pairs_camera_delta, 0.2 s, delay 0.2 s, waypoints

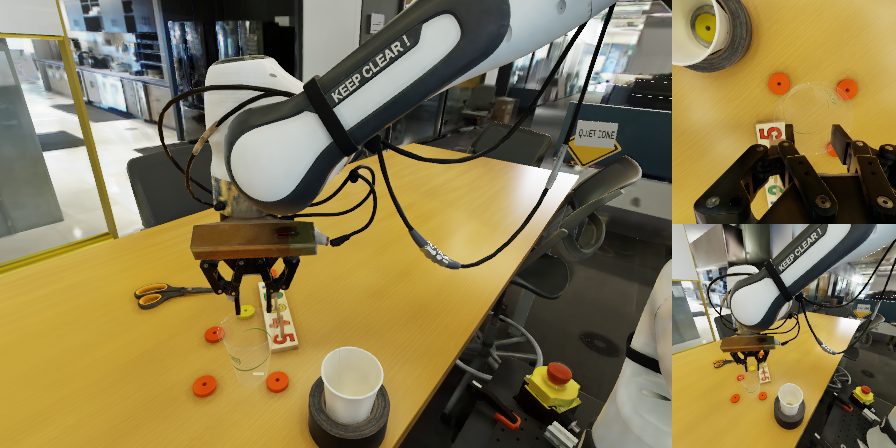R -127 125 553, -6 89 45, -98 3 -20, 42. Camera 516, 5 -90 -44

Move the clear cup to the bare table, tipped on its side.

position x=-13 y=+22 z=+11 rotation rx=-1.0 ry=+5.2 rz=+1.7
